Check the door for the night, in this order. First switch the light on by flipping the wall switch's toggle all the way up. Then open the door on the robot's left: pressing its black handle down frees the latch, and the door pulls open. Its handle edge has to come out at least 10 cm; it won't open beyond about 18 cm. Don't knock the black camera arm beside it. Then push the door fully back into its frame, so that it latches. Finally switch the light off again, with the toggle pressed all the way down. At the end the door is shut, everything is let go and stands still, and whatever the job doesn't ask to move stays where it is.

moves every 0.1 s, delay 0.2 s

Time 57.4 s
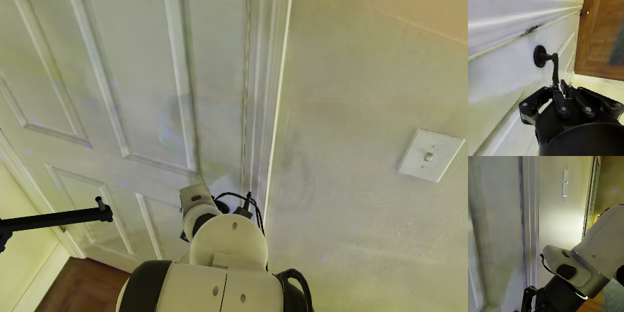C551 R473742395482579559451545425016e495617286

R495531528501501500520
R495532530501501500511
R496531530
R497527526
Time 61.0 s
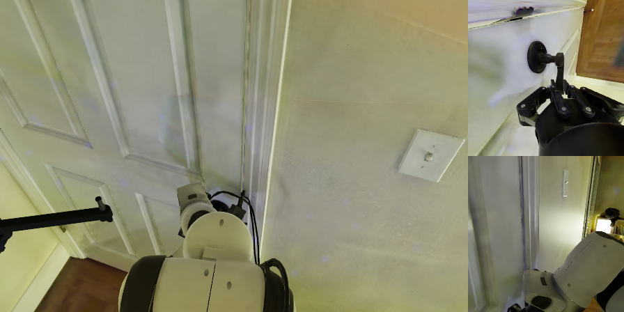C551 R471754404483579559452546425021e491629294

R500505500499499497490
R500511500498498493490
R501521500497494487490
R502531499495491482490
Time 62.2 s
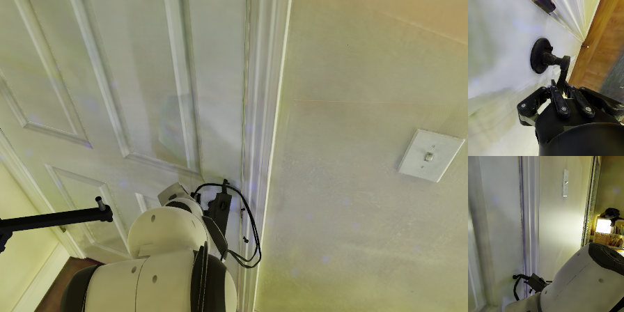C551 R473763404503586551484550415019e473631296

R525542474490498489490
R523541466490501489490
R514538455491504492490
R506534445492507495490
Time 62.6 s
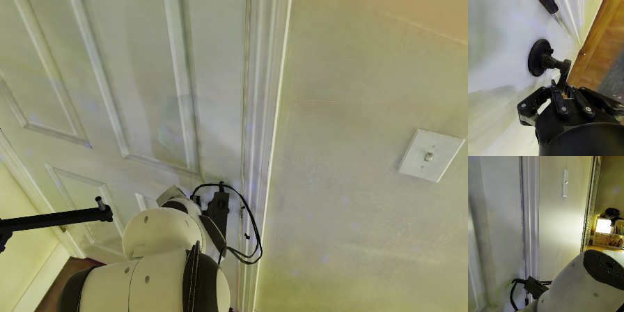C551 R474766403507587548492548413019e470633297

R494527438494510500490
R483521434496512504490
R476515435498512508490
R471510439499513510490
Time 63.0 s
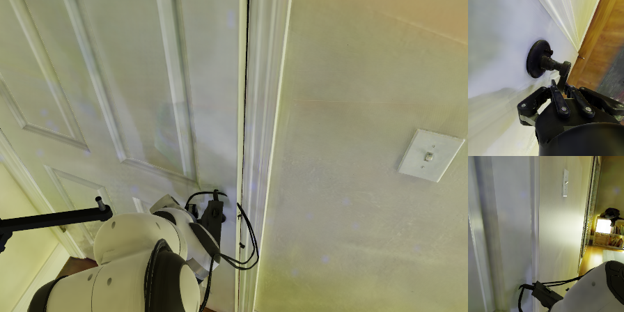C551 R472767396512587547491548413018e460631294

R472506449500511511490
R473502458500510510490
R479501470501508509490
R484501479501506508490
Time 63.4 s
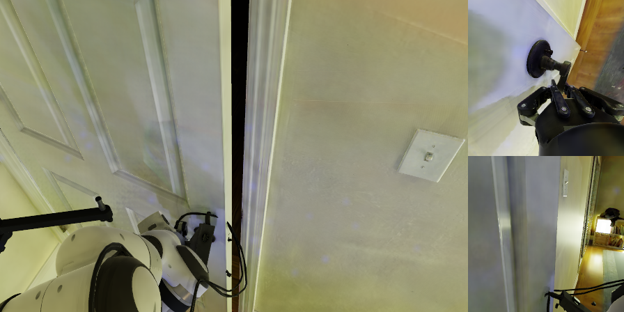C551 R464766383508587549478549416019e451627289

R491502489501504507490
R497503496500502505490
R500505499499501503490
R501506500
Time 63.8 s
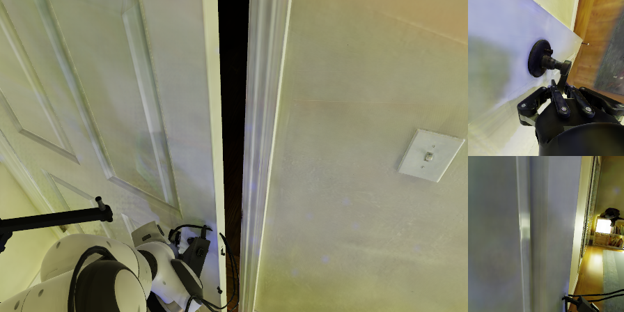C551 R459764377504586551470550419019e447625287

R501507499
R500508498
R500509497
R500509497
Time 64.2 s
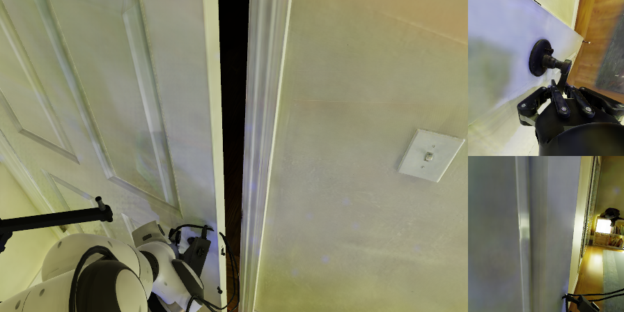C551 R459763378503585552469550419019e448625287

R500509497
R501509497
R501509497
R500509497
R500509496
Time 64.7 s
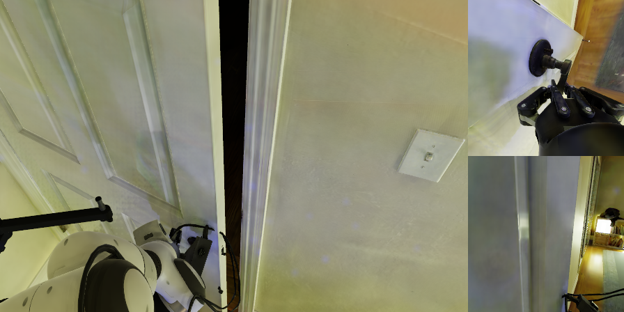C551 R459763378502586552468550419019e450624287

R499508496
R499508496
R499507496
R503506503500500501490
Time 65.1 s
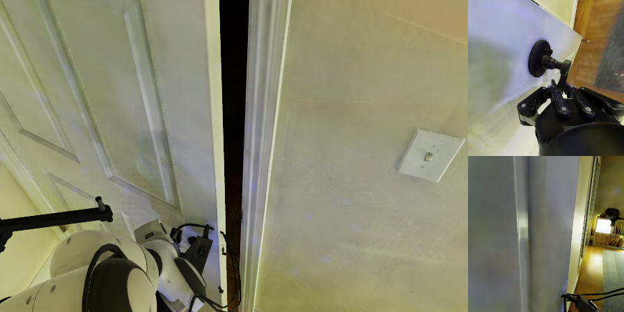C551 R459763378502586551468549419019e451624288

R506505510500499502490
R512503521501498503490
R516500531502498503490
R518496539504499504490
R520493545505500505490
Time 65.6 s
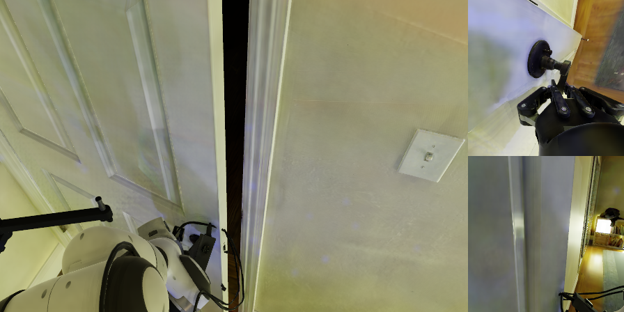C551 R461763381499586551468548418019e457625290

R520490548505501506490
R519488549505502507490
R517487546505503507490
R515487543505503508490
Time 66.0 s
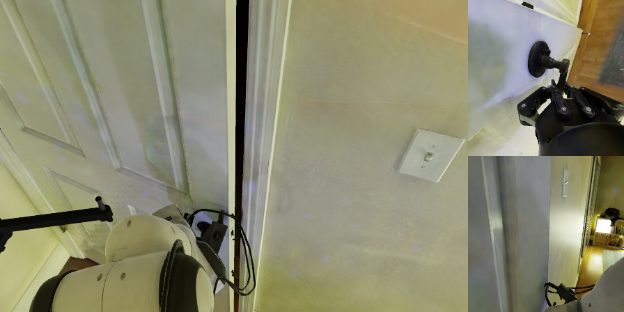C551 R466761390494585553465548420019e468626293

R511488536504503508490
R508490531504502508490
R505492525503502507490
R503494521503501506490
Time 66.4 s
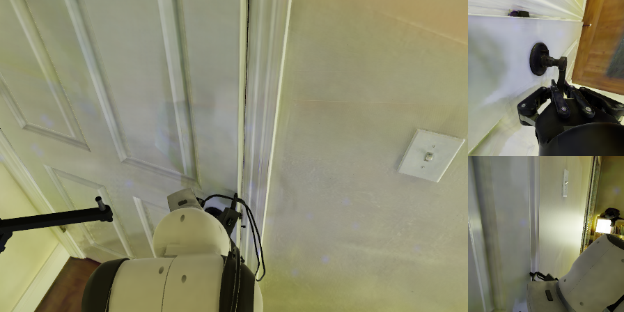C551 R471757401488582556458547422019e483628295

R501497515503501504490
R499499512502501502490
R498500510
R497500508
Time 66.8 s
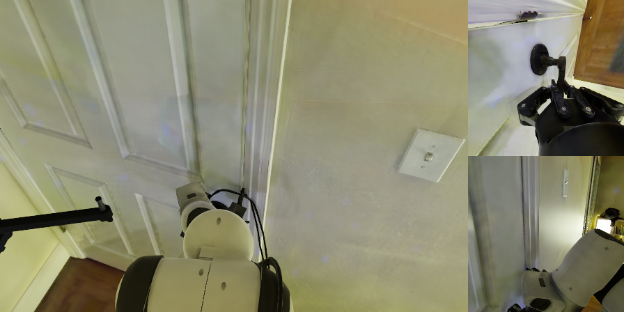C551 R472755404485581557456546423019e491629294

R497500508
R496500507
R496500507
R496500507
